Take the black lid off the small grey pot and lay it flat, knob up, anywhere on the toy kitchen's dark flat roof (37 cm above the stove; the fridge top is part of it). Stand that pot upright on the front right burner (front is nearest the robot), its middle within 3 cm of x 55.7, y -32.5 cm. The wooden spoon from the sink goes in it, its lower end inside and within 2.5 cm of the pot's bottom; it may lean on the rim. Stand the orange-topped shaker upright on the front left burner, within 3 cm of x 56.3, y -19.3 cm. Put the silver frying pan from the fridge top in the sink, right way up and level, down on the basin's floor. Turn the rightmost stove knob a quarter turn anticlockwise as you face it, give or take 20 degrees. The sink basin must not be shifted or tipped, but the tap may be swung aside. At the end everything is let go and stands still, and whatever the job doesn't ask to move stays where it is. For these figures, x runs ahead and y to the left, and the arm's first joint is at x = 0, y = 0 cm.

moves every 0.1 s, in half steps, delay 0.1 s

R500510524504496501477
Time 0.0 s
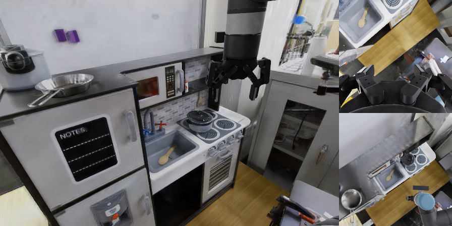C528 R539551356501600501600499498085

R499522547510494502477
R500542593519488503477
R499562630527482506490
R500578664533478507492
R501590686538474509500
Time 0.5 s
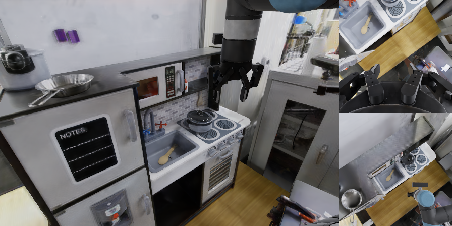C528 R538556368499599511600501503062

R502596700542474508500
R502600706542472510500
R503602708544472510500
R501602710544472510500
R498608706544472508500
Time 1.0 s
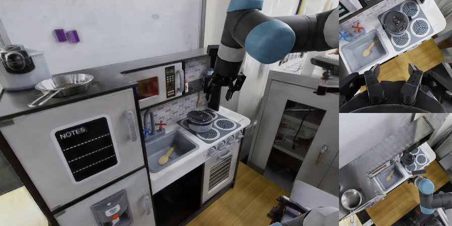C528 R538569399490594532598504518062

R494612703544472508500
R485618684541474506500
R478622665539476506500
R476608627531480503500
R476592595523486503500
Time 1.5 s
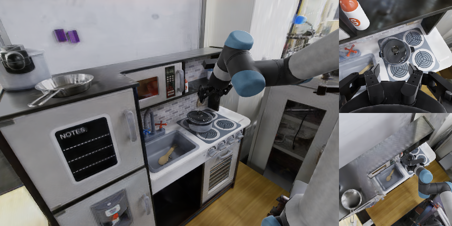C528 R536585429481584550595502532062

R484566557514490502500
R491544532508494501500
R494526515
R497516507
R498510500
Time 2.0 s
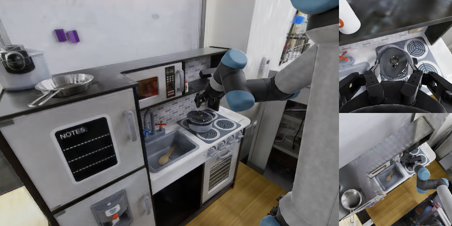C528 R534592436479581555593500536062

R500508498
R499508496
R499506496
R499504496
hold
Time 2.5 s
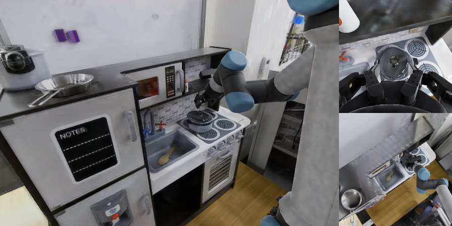C528 R534593436479581555593500536062

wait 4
R496516515
R490534528
R484556545
R480572558
R480568556
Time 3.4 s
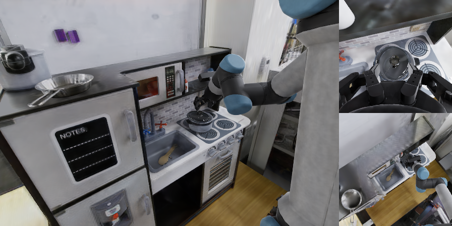C528 R532598439479581554593500536062

R481558549
R487540534500500500460
R491524524500500500460
R496512515500500500460
R498506510
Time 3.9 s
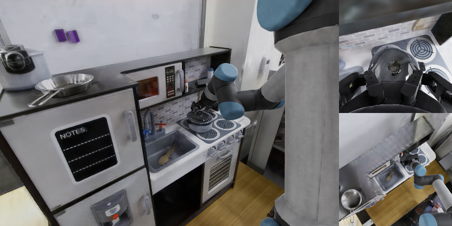C528 R530606444479581554593501536048

R499500506502500500460
R499498506502500500468
R499498504502500500471
R499498504502500500471
R500474500500500500471
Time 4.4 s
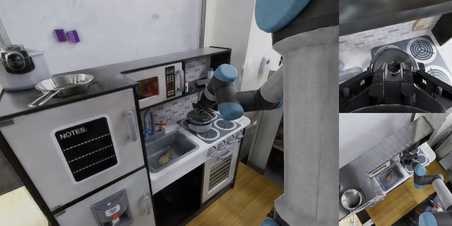C528 R530606445479581555593500536029

R504448497
R507432491
R510424486
R508440489
R507458491
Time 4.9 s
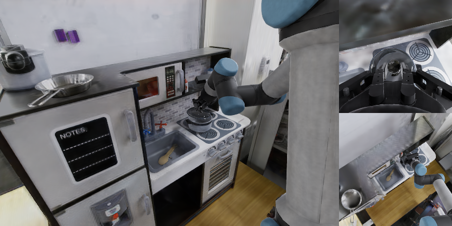C528 R530600444479581554593500536029

R505474495
R506486497
R504490497
R504494499
R502496500
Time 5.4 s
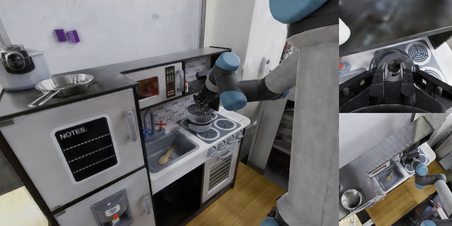C528 R531595443479581554593500536029

hold
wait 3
R515494480502500498490
R530482457
R557456423501500494490
R579430393503500491490
